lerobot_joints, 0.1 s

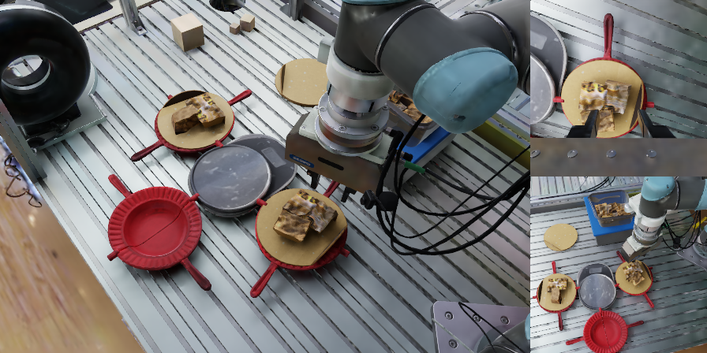R joints -10 -107 116 -99 -90 61, 374 47 137, 0 0 -100, -94 -33 0, 43. Camera 141 399 729, 44 -39 -81, -65 -76 2
{"j1.pos": -10.3, "j2.pos": -106.8, "j3.pos": 116.2, "j4.pos": -98.9, "j5.pos": -89.9, "j6.pos": 60.7, "grip.pos": 39}

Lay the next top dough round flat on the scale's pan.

{"j1.pos": -12.7, "j2.pos": -102.5, "j3.pos": 108.0, "j4.pos": -95.1, "j5.pos": -90.0, "j6.pos": 49.6, "grip.pos": 40}
